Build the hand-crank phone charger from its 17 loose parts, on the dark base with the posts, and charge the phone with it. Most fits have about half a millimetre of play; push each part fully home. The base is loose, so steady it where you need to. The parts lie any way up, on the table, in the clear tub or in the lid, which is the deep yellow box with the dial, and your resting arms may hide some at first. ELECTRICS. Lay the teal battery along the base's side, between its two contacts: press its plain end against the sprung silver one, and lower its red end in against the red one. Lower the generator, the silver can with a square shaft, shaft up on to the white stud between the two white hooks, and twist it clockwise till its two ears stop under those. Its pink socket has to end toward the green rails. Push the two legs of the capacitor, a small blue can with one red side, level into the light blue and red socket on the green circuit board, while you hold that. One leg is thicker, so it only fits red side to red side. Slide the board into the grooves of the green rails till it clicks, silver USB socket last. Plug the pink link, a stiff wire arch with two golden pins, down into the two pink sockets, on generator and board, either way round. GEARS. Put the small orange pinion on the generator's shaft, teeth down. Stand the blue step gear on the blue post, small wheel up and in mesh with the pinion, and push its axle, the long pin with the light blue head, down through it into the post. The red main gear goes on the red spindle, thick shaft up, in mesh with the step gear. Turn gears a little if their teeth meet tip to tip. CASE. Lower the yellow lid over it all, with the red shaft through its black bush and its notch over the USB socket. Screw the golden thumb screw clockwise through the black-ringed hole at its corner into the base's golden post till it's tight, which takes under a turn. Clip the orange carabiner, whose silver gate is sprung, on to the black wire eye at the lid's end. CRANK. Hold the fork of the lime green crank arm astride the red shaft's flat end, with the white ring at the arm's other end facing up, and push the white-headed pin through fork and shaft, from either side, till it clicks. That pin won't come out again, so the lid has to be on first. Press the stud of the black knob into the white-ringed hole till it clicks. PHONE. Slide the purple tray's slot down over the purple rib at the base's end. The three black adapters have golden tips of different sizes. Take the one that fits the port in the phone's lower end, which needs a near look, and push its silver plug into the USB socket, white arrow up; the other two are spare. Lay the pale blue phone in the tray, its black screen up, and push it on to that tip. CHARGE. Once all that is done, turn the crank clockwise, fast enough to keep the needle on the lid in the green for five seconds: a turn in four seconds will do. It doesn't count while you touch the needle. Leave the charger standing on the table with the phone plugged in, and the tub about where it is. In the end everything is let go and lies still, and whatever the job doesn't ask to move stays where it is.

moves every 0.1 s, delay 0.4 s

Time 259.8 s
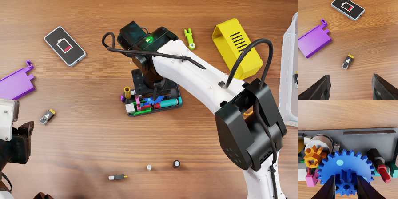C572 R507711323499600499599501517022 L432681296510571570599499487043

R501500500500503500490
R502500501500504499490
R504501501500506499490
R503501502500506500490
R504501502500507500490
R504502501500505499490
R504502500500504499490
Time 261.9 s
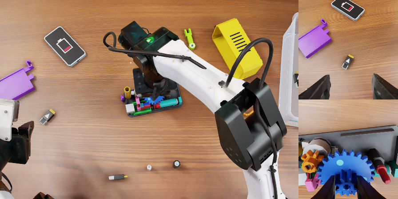C572 R508712324499600499600501510022 L432681296510571570599499487043

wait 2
R499500501500501500490
R499501501
R498502501500503501490
R496503500501503501490
R497503499
R499503498
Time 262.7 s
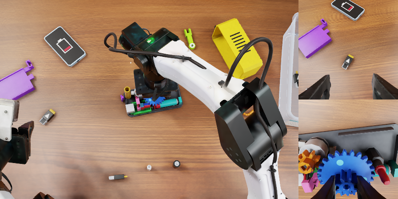C572 R508712323500600498600501509022 L432681296510571570599499487043

R498502498
R498501499
R498501499
R498501499
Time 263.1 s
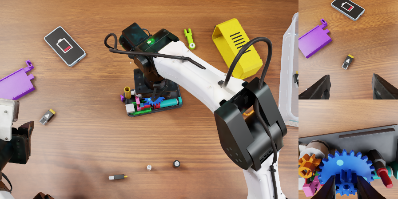C572 R508713324499600499600501506022 L432681296510571570599499487043

R498501499
R498501499
R498501499
hold
R500500500
hold
R500500500500500500514
R500500500500500500509
R500500500500500500507
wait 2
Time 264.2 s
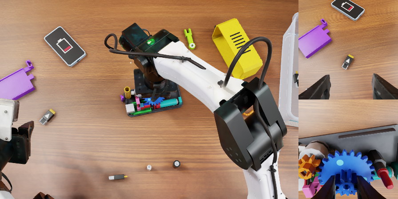C572 R508713324499600499600501506023 L432681296510571570599499487043

hold
hold
hold
hold
